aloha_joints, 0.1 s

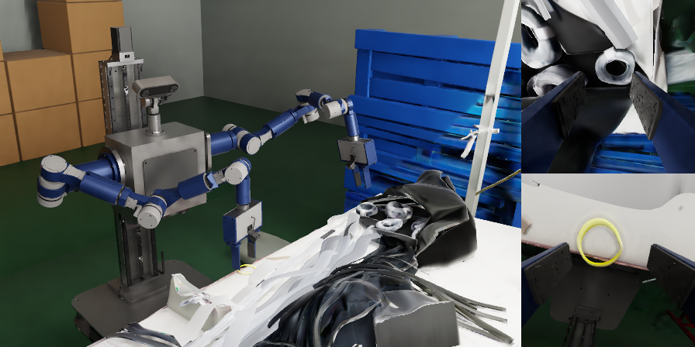R joints -30 130 82 -48 -13 114 16, 469 39 45, 2 -1 -100, 29 -96 1, 79. L joints -83 19 74 -106 -99 84 79, 466 626 145, 20 14 -97, -97 17 -17, 44. Torso joints 277. Base. Camera 1604 -917 869, -70 63 -34, 67 74 0
[-1.443, 0.339, 1.298, -1.847, -1.730, 1.466, 1.376, 0.51, -0.516, 2.262, 1.430, -0.843, -0.229, 1.996, 0.285, 0.92, 0.277, 0.000, 0.000, 0.000]

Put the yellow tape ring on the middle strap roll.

[-1.443, 0.339, 1.298, -1.847, -1.730, 1.466, 1.376, 0.49, -0.463, 2.256, 1.413, -0.713, -0.149, 1.923, 0.306, 0.90, 0.277, 0.000, 0.000, 0.000]
